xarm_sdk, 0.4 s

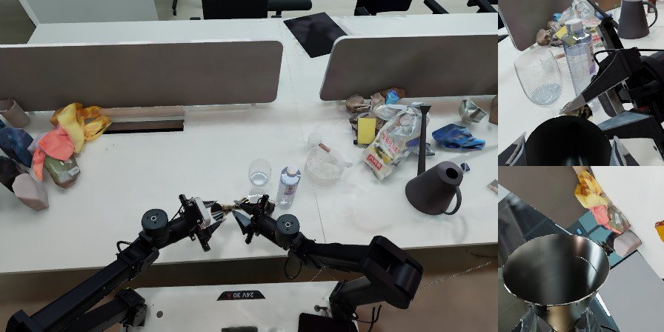R 262 3 181, 61 79 -8, -52 33 -79, 29. L 232 51 220, 48 -86 -18, -87 -45 -20, 51. Camera -115 -13 983, 55 -3 -84, -4 -100 1
right.set_servo_cartesian([262.2, 2.9, 180.6, -95.8, 37.8, -41.4])
right.set_gripper_position(280)
left.set_servo_cartesian([232.1, 51.3, 219.8, -132.1, -74.1, -109.5])
left.set_gripper_position(494)

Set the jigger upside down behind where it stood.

right.set_servo_cartesian([243.2, -15.0, 181.0, -96.9, 37.3, -41.7])
right.set_gripper_position(526)
left.set_servo_cartesian([235.1, 59.4, 221.7, -132.5, -74.4, -108.6])
left.set_gripper_position(336)
